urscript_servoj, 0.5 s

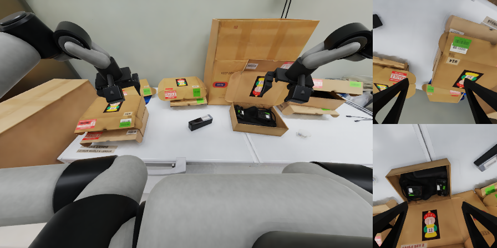R joints 34 106 81 -113 29 -52 -99, 431 -290 266, 25 0 -97, 33 94 8, 89. L joints 27 102 74 -117 27 -51 -99, 430 293 271, 27 1 -96, -33 94 -8, 89. Torso joints 638. Base. Camera 63 60 488, 70 0 -72, 0 -100 0
servoj([0.5948, 1.8485, 1.4171, -1.9742, 0.5007, -0.9039, -1.7332]) # right
rq_move(2) # right
servoj([0.4638, 1.7792, 1.2908, -2.0407, 0.4665, -0.8945, -1.7298]) # left
rq_move(3) # left
set_torso([0.638])
set_base([0.000, 0.000, 0.0000])

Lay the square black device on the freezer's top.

set_base([0.015, -0.008, -0.0025])
